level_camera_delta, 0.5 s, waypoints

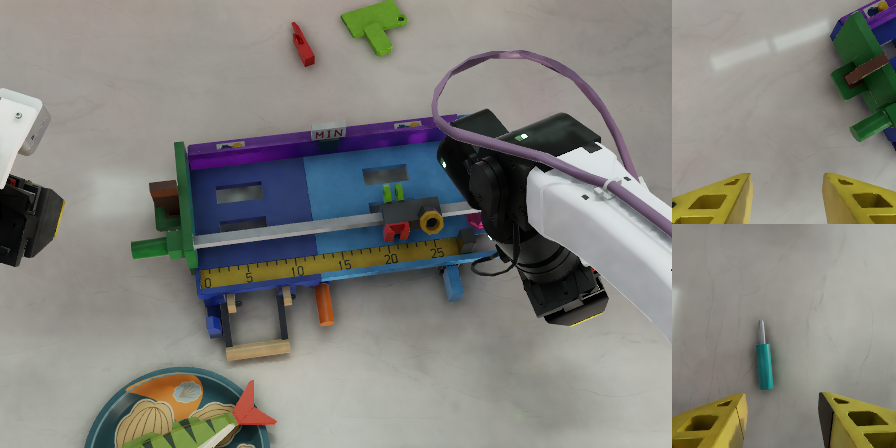R 265 770 282, 51 86 0, 22 -14 -97, 35. L -252 679 316, 16 86 48, 95 0 -32, 35. Camera 859, 4 91 41, 100 -4 0

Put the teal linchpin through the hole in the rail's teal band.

R490536502515495504499 L500500500500500500501
